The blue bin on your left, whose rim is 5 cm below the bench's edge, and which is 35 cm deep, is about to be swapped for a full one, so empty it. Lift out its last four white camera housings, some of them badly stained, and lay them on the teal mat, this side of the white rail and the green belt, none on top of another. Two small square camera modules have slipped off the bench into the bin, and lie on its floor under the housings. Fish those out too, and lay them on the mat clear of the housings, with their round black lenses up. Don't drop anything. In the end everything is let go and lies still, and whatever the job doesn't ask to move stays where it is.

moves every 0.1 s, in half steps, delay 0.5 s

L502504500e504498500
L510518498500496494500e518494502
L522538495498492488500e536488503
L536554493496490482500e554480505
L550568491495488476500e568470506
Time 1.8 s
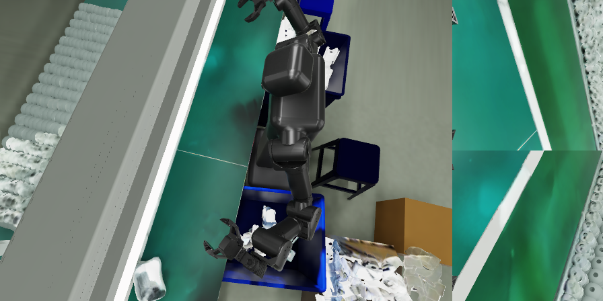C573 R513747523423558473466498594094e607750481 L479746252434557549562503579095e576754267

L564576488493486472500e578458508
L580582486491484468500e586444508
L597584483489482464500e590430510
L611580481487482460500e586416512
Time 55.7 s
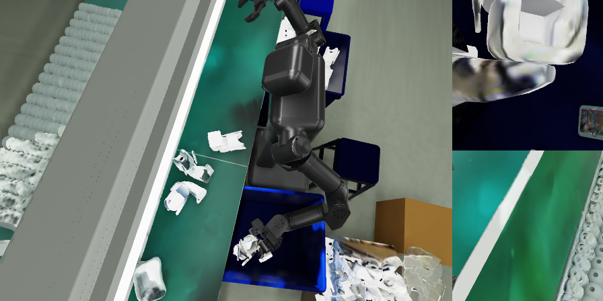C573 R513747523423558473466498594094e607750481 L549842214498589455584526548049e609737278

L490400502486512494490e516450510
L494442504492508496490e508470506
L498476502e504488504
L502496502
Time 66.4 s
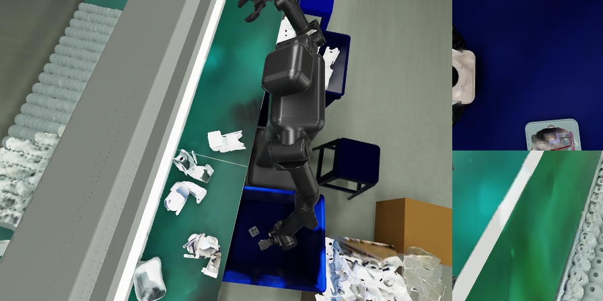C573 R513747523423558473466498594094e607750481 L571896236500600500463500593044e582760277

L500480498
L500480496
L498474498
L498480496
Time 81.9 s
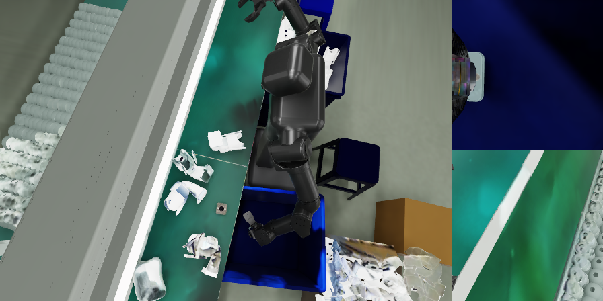C573 R513747523423558473466498594094e607750481 L540887249498600509584497554035e581754270

L475240539541508539490e586408514
L493228530529518541490e580400516
L513234532519528539490e569394520
L529256539511534532490e555396520
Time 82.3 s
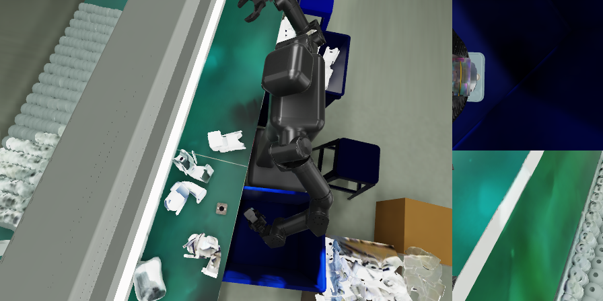C573 R513747523423558473466498594094e607750481 L533862272481587546578485561035e595746272

L537292543505536526490e541402519
L541336543502534518490e530416517
L535384537498528512490e518434514
L521432525498518508490e510460508
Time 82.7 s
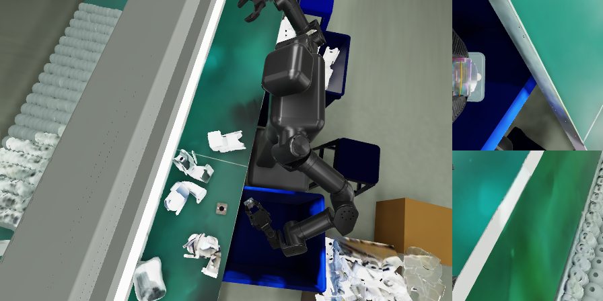C573 R513747523423558473466498594094e607750481 L528809282465562570586491550035e611729275

L510474510500508502490e504484504
L504496502
hold
hold
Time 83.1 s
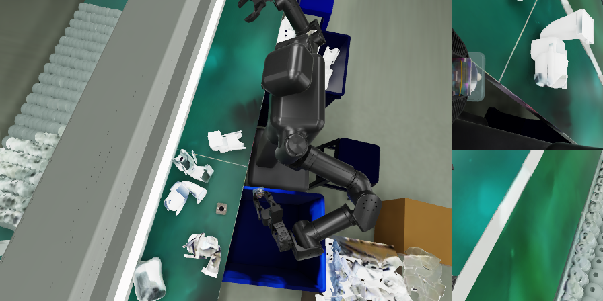C573 R513747523423558473466498594094e607750481 L535770290474553581596505528035e619712278

hold
L490500506502498502490e500508500
L467500523512492504490e498526498
L433498546528486509490e492552496
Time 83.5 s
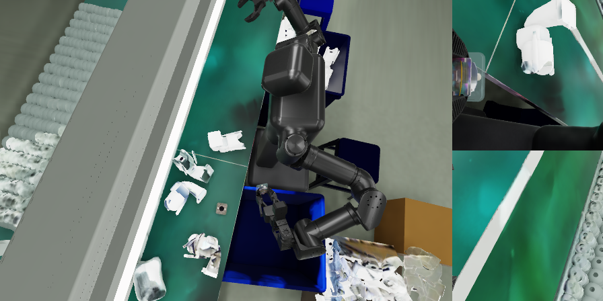C573 R513747523423558473466498594094e607750481 L537764293478553582597507522035e620708279

L404494571542482511490e482576492
L381486591552480509490e472596491
L371474609558482506490e460610493
L367460626560488502490e444618494
L372448643560496496490e428618494
L388438657556504490490e414614496
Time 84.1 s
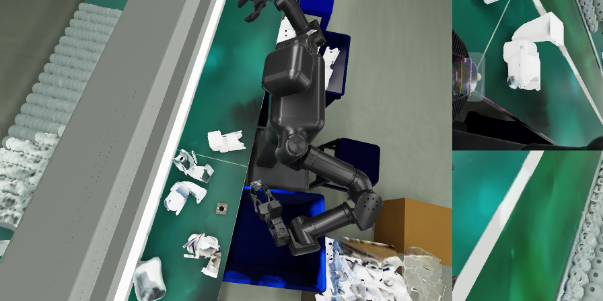C573 R513747523423558473466498594094e607750481 L528764298469541586595507531035e618715279

L411432670548514485490e402606499
L441428678538524485490e394594501
L473430679526530485490e390580503
L505438672514532484490e394562505
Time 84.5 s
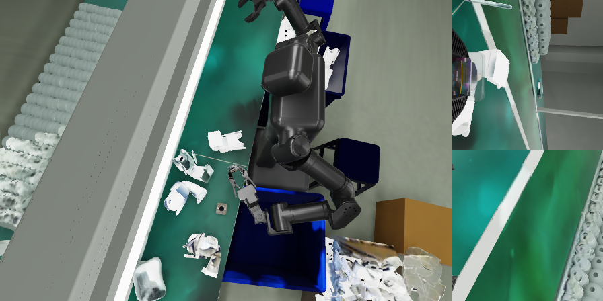C573 R513747523423558473466498594094e607750481 L501758320457505590590492543035e610735278

L530450655504534488490e400546505
L546464631498532492490e410534504
L549476603494526494490e424522502
L544486573492520498490e444514502
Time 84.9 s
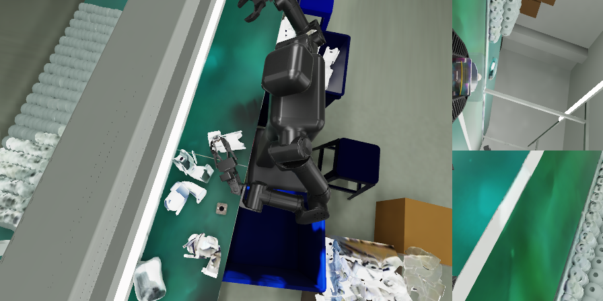C573 R513747523423558473466498594094e607750481 L485747354464481592590469529035e591755277

L529492543494514500490e464508503
L512494516498506500490e484504502
L502498504
hold
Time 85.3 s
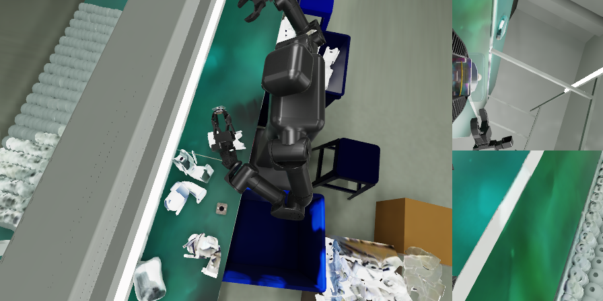C573 R513747523423558473466498594094e607750481 L490739383482482597591459509035e573764278

hold
hold
R494502496502498500500e498500500
R478506485506492502500e492504502
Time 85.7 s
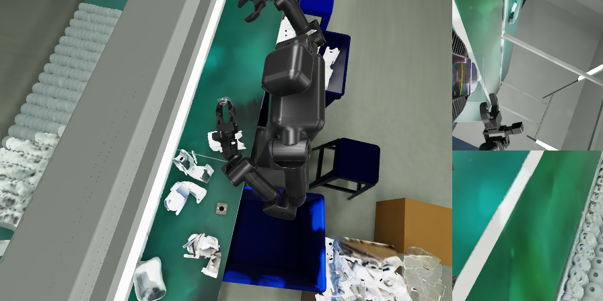C573 R513747523423558473466498594094e606750481 L495737390490485598591458503035e566766278

R455510469512482502500e484506504
R433514450518474504500e476510507
R414512430524466509500e470512509
R403512405528458513500e464514509
R395508383529452519500e458514509
R394502357529448523500e456514509
R403496333527442527500e452514509
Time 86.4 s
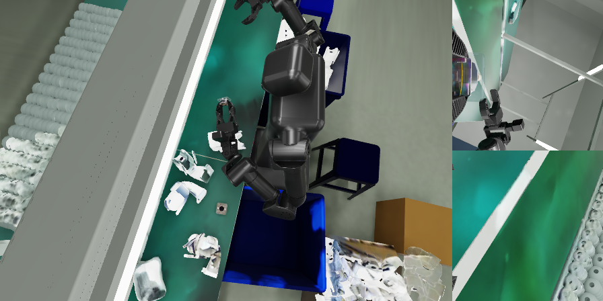C573 R507748519425559471458492590094e604751482 L495737390490485598591458503035e566766278

R417488312527438533500e450512509
R437484298523438537500e452512507
R466478285519436539500e452510505
R494474282513434540500e452508505
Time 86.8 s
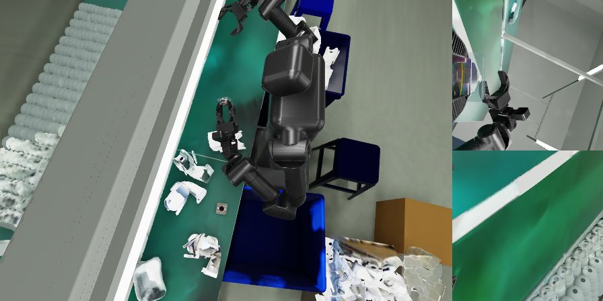C573 R487750499428557460436469570094e597754484 L495737390490485598591458503035e566766278

R522470289509436540500e454506505
R545472303505438536500e458504505
R567474324501442534500e462502503
R576476350497448530500e468502503
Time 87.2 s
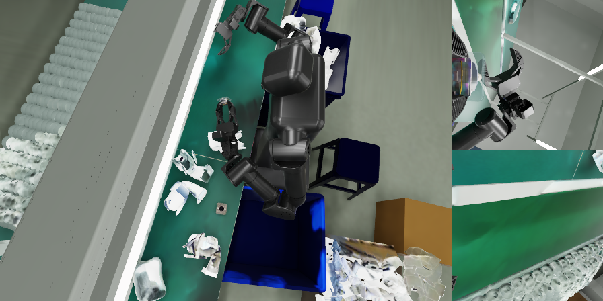C573 R472747461436550441425441531094e588756485 L495737390490485598591458503035e566766278

R579480378495454524500e474500501
R573484406495462520500e478500501
R558490436496472514500e486500502
R537494463498484508500e492498502
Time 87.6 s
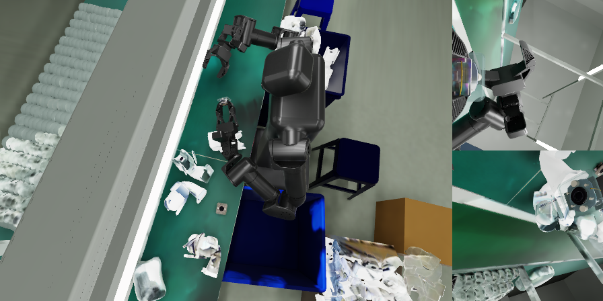C573 R477741420455538419439421497094e579757486 L495737390490485598591458503035e566766278

R514498484500494504500e498498502
R504500496
hold
hold
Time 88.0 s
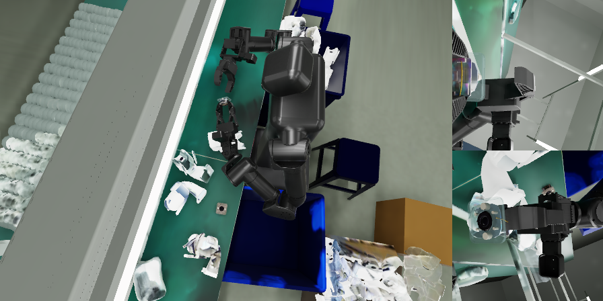C573 R492737397476529407457411484094e574758486 L495737390490485598591458503035e566766278

hold
R500502494500500500488
R498502490500500500488
R498502488500500500489
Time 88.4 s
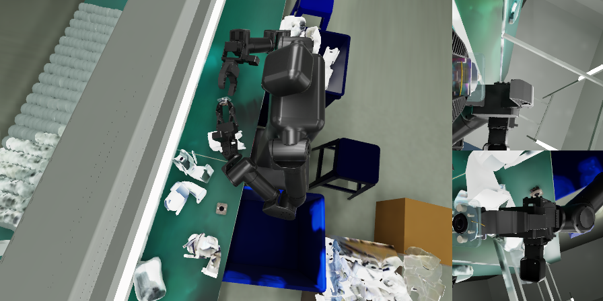C573 R495736394479528406460410482094e573757486 L495737390490485598591458503035e566766278

R498500488500500500494
R500500492
R500500492500500500495
R500500492498500500495
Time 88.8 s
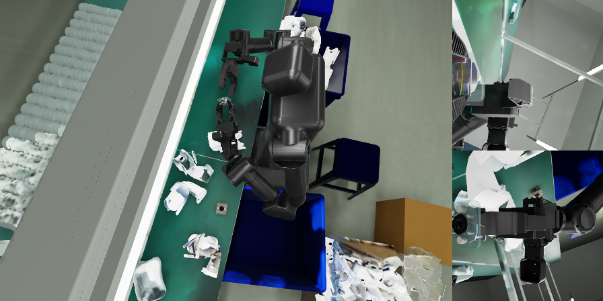C573 R495737394479528406460410482091e573757486 L495737390490485598591458503035e566766278

R500500490
R498502492
R498500492
R498500494
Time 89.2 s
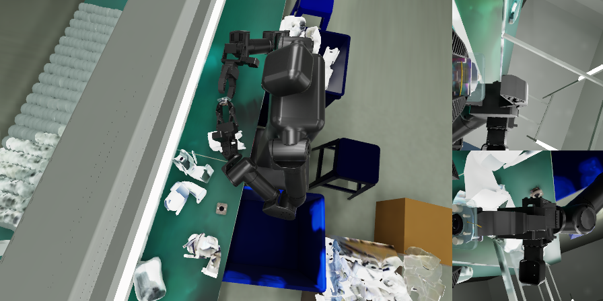C573 R495737392479528406460410482082e572758486 L495737390490485598591458503035e566766278

R498500492
R498500492
R498500492
R498500492
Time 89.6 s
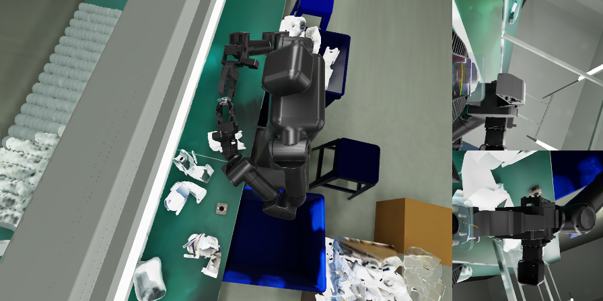C573 R495737390480528406460410482077e572759485 L495737390490485598591458503035e566766278

R498500492
R500500492
R500500494500500500460
R500500498500500500460
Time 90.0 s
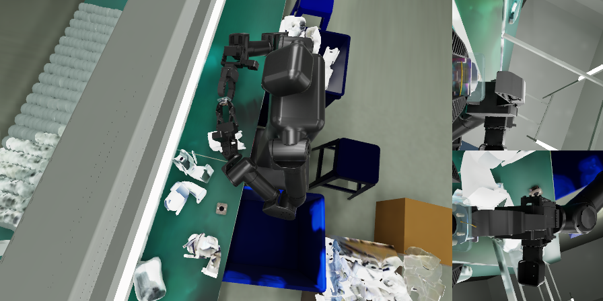C573 R495738389479528406460410482077e571759484 L495737390490485598591458503035e566766278

R500498498500500500460
R500498498500500500460
R500500500500500500460
R500500500500500500460
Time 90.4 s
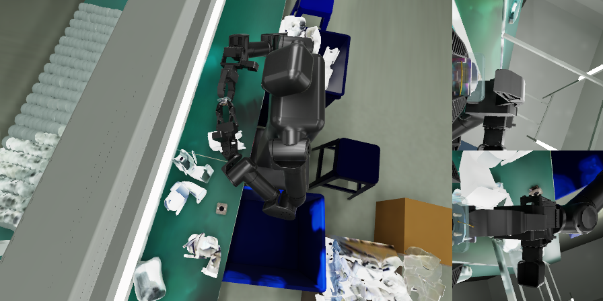C573 R494738388479528406460410482075e570760484 L495737390490485598591458503035e566766278

R500500500500500500460
hold
hold
hold
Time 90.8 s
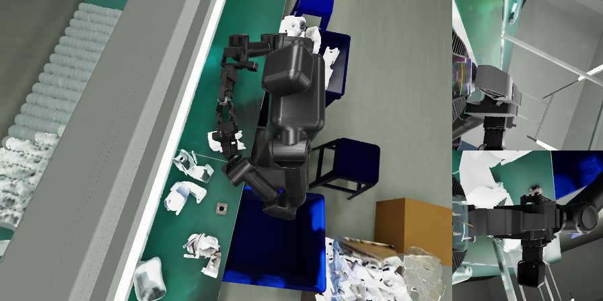C573 R494738388479528406460410482044e570760484 L495737390490485598591458503035e566766278

hold
L502500500500500500532
L502500500500500500532
L500500500500500500529
L500500500500500500513
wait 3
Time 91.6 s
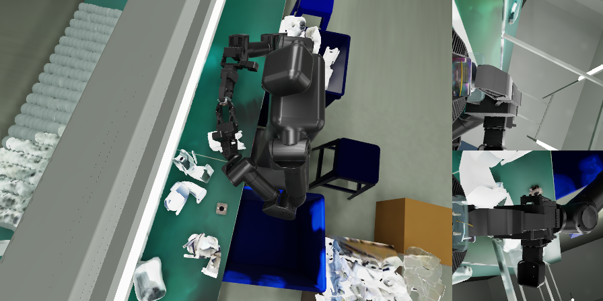C573 R494738388479528406460410482044e570760484 L495737390490485598591458503045e566766278

hold
L500494492500500500529
L500486484500500500529
L501480480500500500523
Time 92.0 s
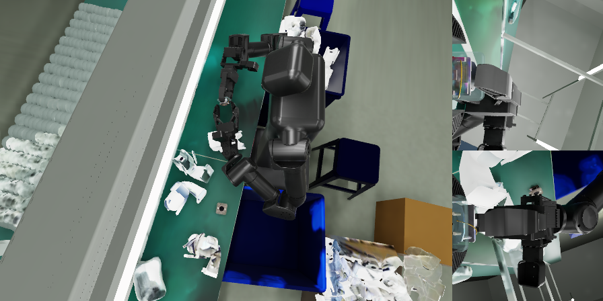C573 R494738388479528406460410482044e570760484 L495737390490485598591458503066e566765278

L501480478500500500509
L500488486
L500488486
L502482482
L500486486
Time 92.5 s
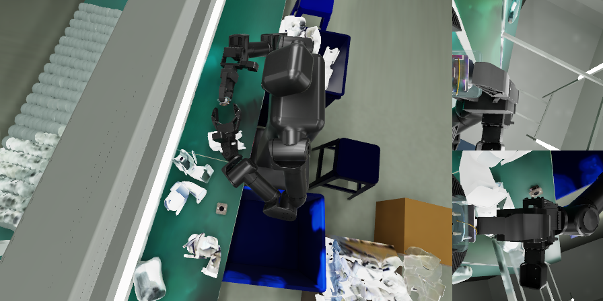C573 R494738388479528406460410482044e570760484 L495735388490485598591458503089e566765277

L498496494
hold
hold
hold
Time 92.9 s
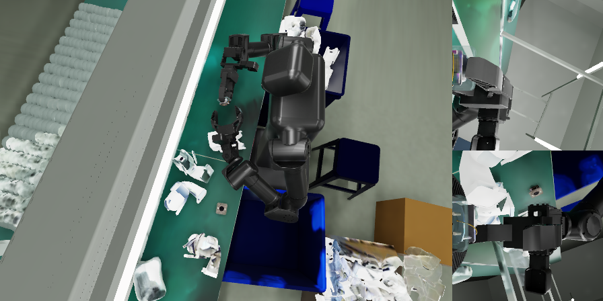C573 R494738388479528406460410482044e570760484 L496732385490485598591458502095e566763275

R502512502506500502490e502496504
R510544512522498507490e506488514
R517586528544494513490e509476526
R521622553564492518490e513464536
R524642581577490520490e517454542
R525648611587488522490e519446547
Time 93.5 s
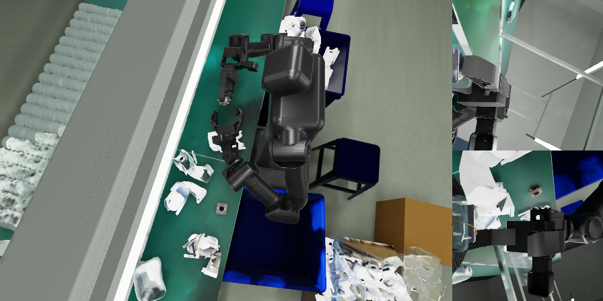C573 R494738388479528406460410482044e570759484 L496731384490485598591458503095e567762274

R520638639591486523490e517440546
R516616656592486519490e513440542
R508588662586486516490e507442536
R504556646574486514490e505450530
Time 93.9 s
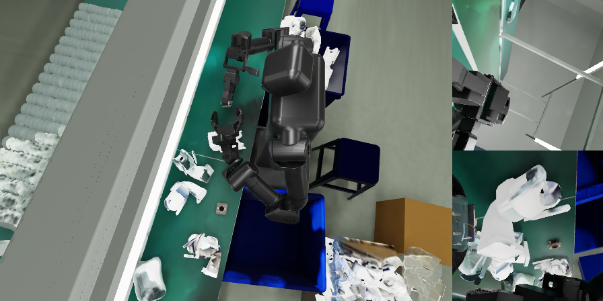C573 R498759396478558422471419448044e572754489 L496731384490485598591458503095e567762274

R501530616558490510490e503460522
R500512570534494505490e502476512
R501504526512496502490e502490504
R500500506
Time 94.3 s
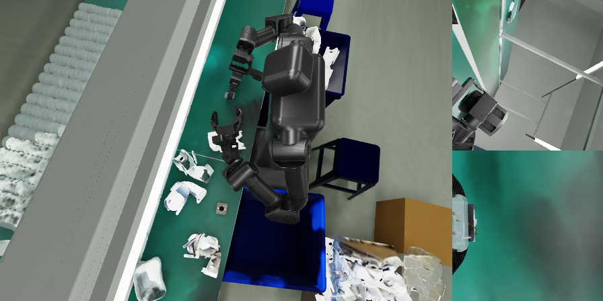C573 R501786426472591471488466407044e575743498 L496731384490485598591458503095e567762274

hold
hold
hold
R498510502
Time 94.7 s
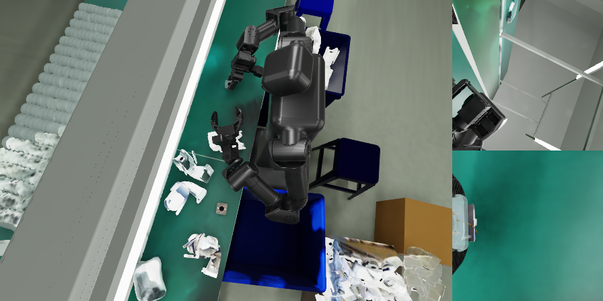C573 R501792446467594501495499400044e576736502 L496731384490485598591458503095e567762274

R498520500
R502520500
R504518498
R502518500
R500514498
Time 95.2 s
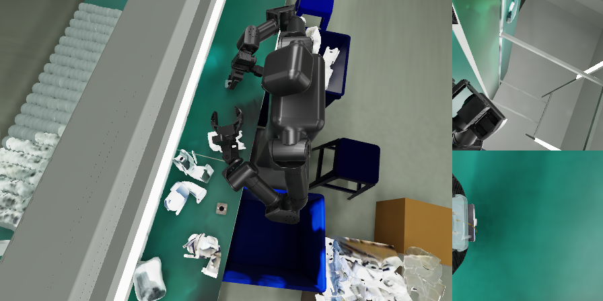C573 R501792446466594502495500400044e576736502 L496731384490485598591458503095e567762274

R502510498
R500506498500500500529
R500504498500500500529
R502502498500500498527
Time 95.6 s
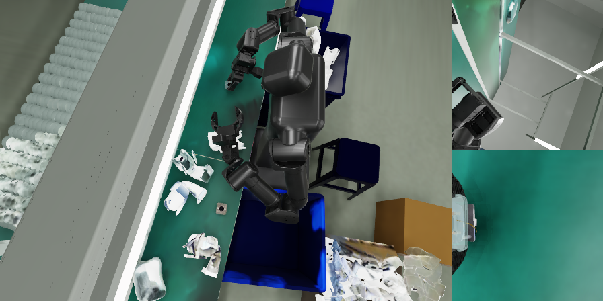C573 R501795446466594502495500400044e577737501 L496731384490485598591458503095e567762274

R500502500500500500513
hold
hold
hold
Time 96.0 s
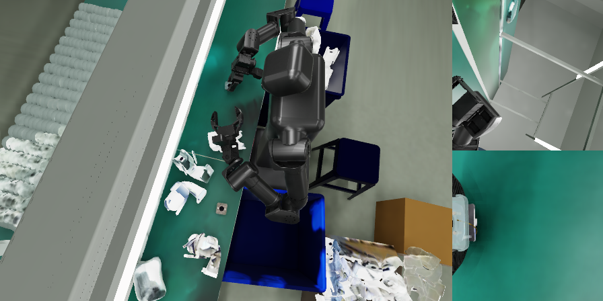C573 R501797446466594502495500400052e577738501 L496731384490485598591458503095e567762274

hold
R500488500500500500508
R500476500500500500508
R498468502500500500514
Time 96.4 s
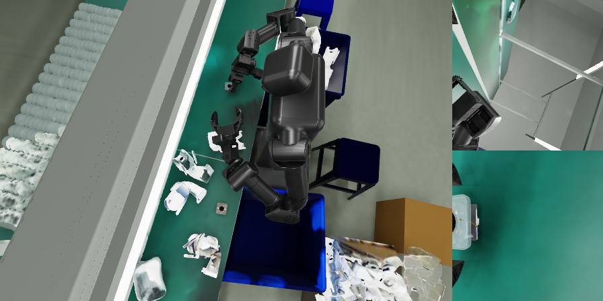C573 R501797446466594502495500400072e577738501 L496731384490485598591458503095e567762274

R498470502500500500510
R496470504502500502514
R498470502502502502510
R498480502500502500507
R498492502e498486506
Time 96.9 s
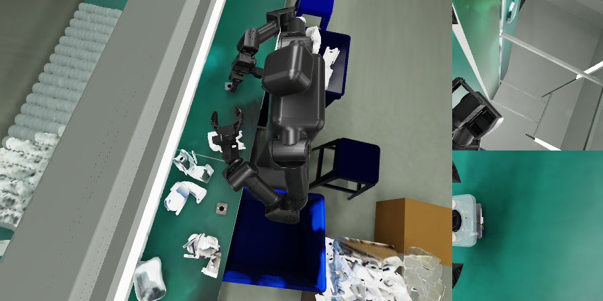C573 R502794446467594501496500400079e576737501 L496731384490485598591458503095e567762274

R498500502
R500502502
hold
hold
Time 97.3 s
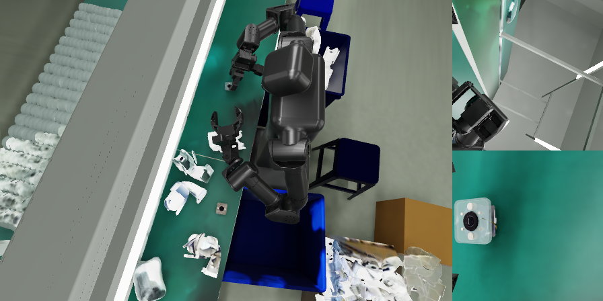C573 R502789446467594502495500400093e575734503 L496731384490485598591458503095e567762274

hold
hold
hold
hold
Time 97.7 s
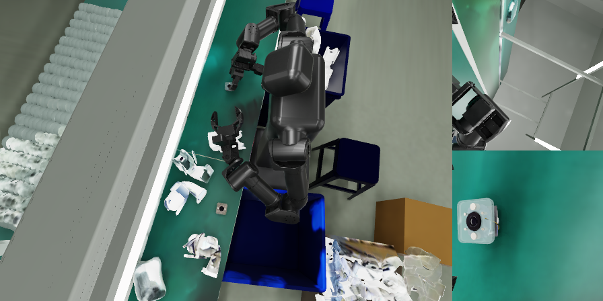C573 R501788446467594502495500400095e575733503 L496731384490485598591458503095e567762274

hold
hold
hold
hold
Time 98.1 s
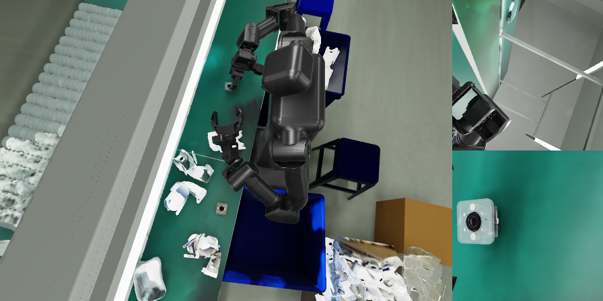C573 R501788446467594502495500400095e575733503 L496731384490485598591458503095e567762274

hold
hold
hold
hold
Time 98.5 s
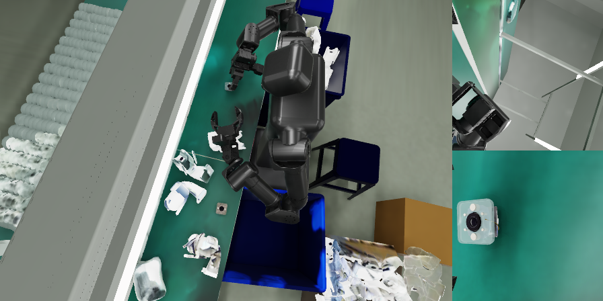C573 R501788446467594502495500400095e575733503 L496731384490485598591458503095e567762274

done
